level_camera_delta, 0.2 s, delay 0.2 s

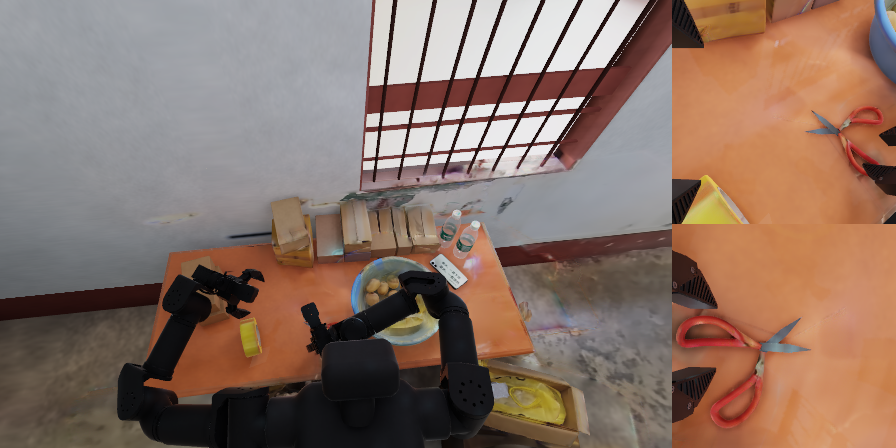R -64 1280 360, -11 96 24, 90 -1 44, 57. L -287 1162 484, 33 92 22, -39 35 -86, 108. Camera 1336, -1 83 56, 100 1 0

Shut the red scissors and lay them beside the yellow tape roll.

R526439503511493506501 L533519493497506507495
